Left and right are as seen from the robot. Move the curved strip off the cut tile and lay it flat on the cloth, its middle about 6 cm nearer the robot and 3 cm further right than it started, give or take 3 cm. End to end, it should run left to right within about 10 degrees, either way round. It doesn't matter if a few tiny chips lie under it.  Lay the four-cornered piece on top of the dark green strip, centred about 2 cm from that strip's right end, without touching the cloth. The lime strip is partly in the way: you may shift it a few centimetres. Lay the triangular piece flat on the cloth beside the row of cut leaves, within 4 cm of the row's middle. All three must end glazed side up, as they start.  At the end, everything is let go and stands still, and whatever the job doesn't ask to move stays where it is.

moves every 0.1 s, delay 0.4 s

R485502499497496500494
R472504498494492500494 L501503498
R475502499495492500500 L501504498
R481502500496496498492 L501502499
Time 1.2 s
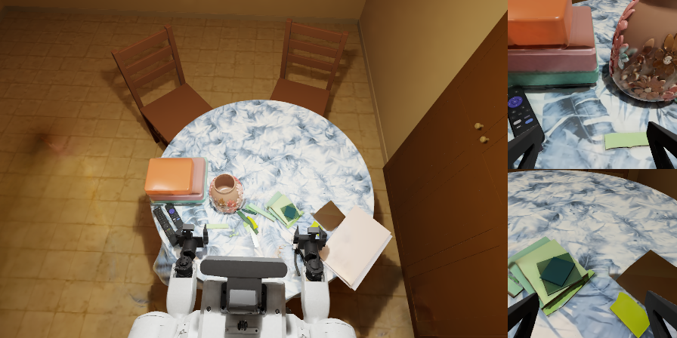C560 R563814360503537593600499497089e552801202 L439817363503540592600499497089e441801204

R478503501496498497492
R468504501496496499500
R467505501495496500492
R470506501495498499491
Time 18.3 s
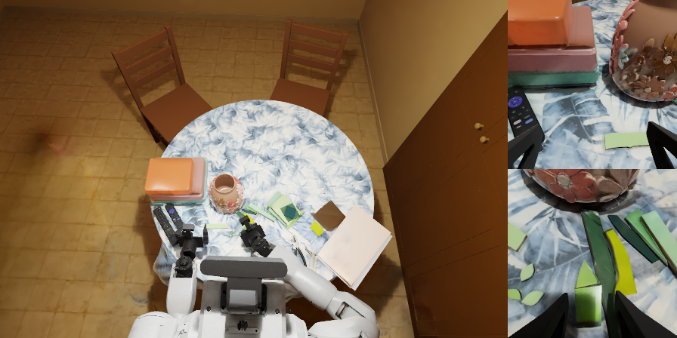C560 R495842367470571564585490551039e596800264 L439817363503540592600499497089e441801204

hold
hold
R499503500501498500500
R498507499501496500500
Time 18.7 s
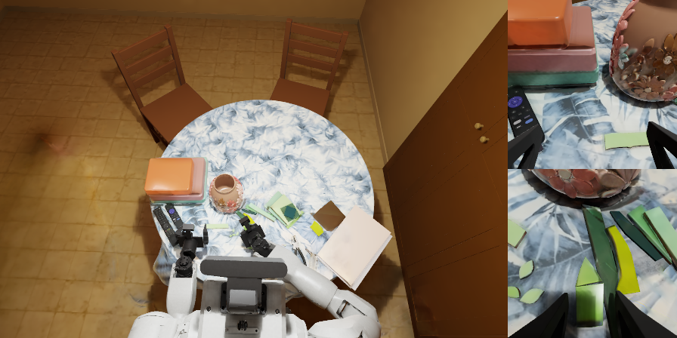C560 R496843367470571564585490551039e597799265 L439817363503540592600499497089e441801204

R501509500500497499500
R503509501
R501505501e505496507
R501504501e505495508
R502504501499499500479
R503504500499500500479
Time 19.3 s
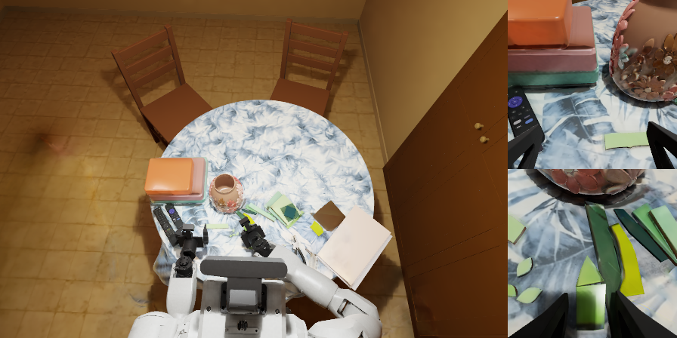C560 R496845367469570564584489553039e598798266 L439817363503540592600499497089e441801204

R502503499500500499489
R502503498500500499494
R502503498499500499494
R502504498499500499494
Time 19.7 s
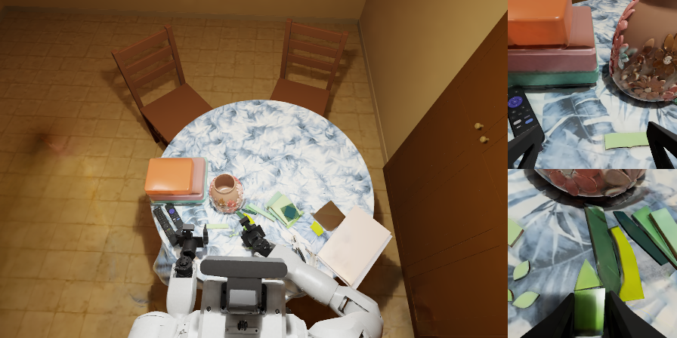C560 R495846368468570564584489554027e599797268 L439817363503540592600499497089e441801204

R507488498499500499504
R512473498
R514474497498497503500
R514481499497494506500
R515498497495493506500
R514503500496495504500e523482508
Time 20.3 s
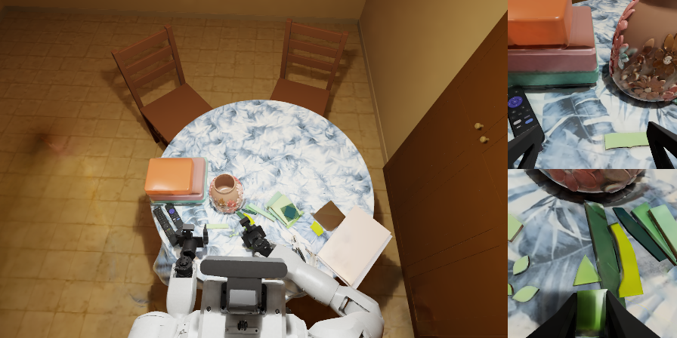C560 R497844367469571563583489554024e601796268 L439817363503540592600499497089e441801204

R510503501497496503500e517485509
R506500502498497502500
R503501503
R498503502
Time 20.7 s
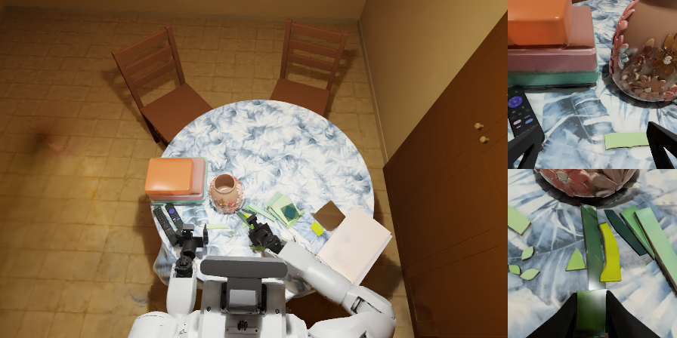C560 R502839366460572557580497560024e609791268 L439817363503540592600499497089e441801204

R497504501
R496502501
R495500500
R495499501e502497505
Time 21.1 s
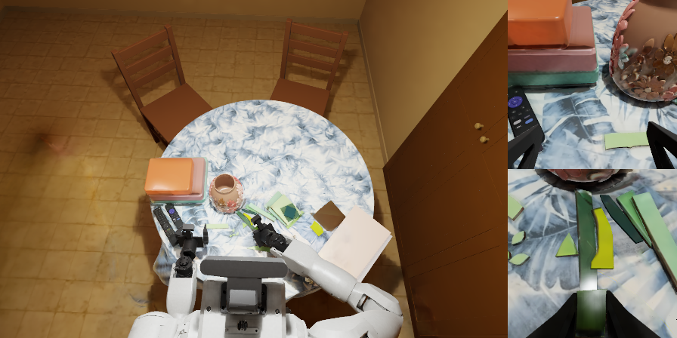C560 R506842366457573553578500563024e614787270 L439817363503540592600499497089e441801204

R496498501e502497505
R498496503
R499495504
R499496503
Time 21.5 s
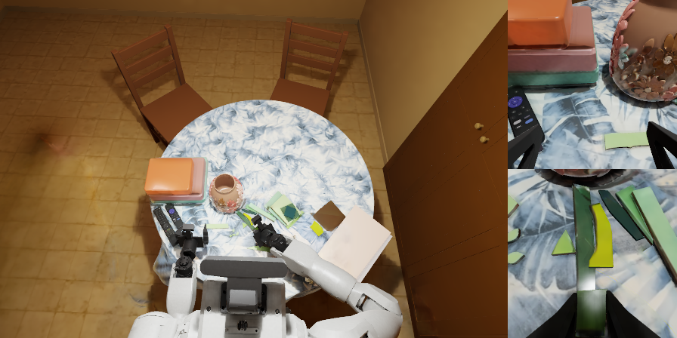C560 R505843366457573553578501563024e613787270 L439817363503540592600499497089e441801204

R498498501
hold
hold
hold
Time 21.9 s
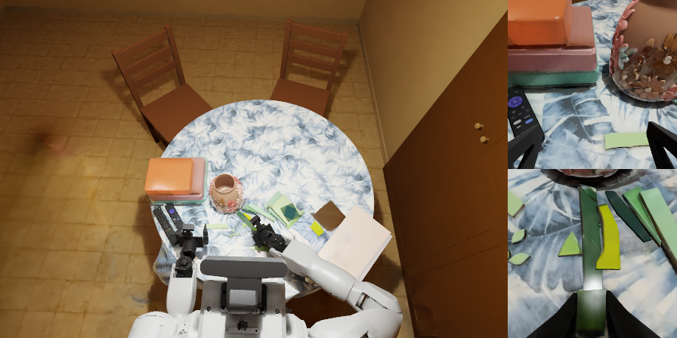C560 R504844365456573553577501563024e613787271 L439817363503540592600499497089e441801204

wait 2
R498503501
R496507503
R498507503
R497506500
R499500500500500500516
R499495500500500500516
R500484500500499500511
